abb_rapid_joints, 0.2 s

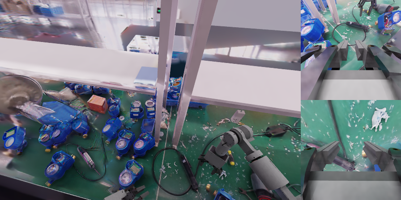R joints 104 -81 -93 -86 18 96 64, 420 -343 70, 0 0 -100, -68 -74 0, 59. L joints 85 83 -3 -99 43 59 -70, 278 24 176, 47 -60 -64, -79 -62 1, 17. Torso joints 88. Base. Camera 106 -2 954, 71 -1 -71, 0 -100 1
T_ROB_R: MoveAbsJ [104.3,-80.6,-93.1,-85.7,18.0,96.2,64.2], vmax, fine, tool0;
T_ROB_R: g_MoveTo 58.9;
T_ROB_L: MoveAbsJ [84.8,82.6,-2.9,-99.5,42.7,58.7,-69.6], vmax, fine, tool0;
T_ROB_L: g_MoveTo 17.3;
Set_torso [87.9];
Set_base [0.0,0.0,0.0];

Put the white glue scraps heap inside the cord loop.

T_ROB_R: MoveAbsJ [100.2,-77.3,-88.4,-86.9,20.2,95.0,63.5], vmax, fine, tool0;
T_ROB_R: g_MoveTo 61.6;
T_ROB_L: g_MoveTo 18.8;
